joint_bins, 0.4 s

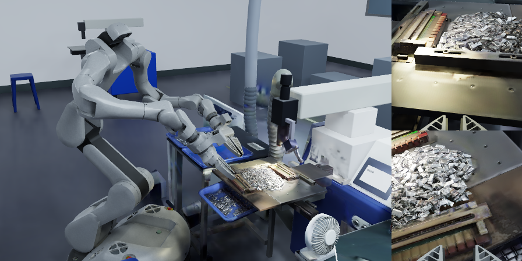R joints 9 -71 -75 -110 96 -35 -16, 611 -181 80, 56 36 -75, 39 -91 -14, 24. L joints 62 28 -1 -114 -12 36 -31, 569 155 30, 70 -51 -50, -59 -81 -1, 11. Camera 955 -1619 811, -31 89 -34, 94 33 0

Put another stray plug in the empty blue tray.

128 128 128 128 128 128 128 53 162 134 102 119 121 110 117 15
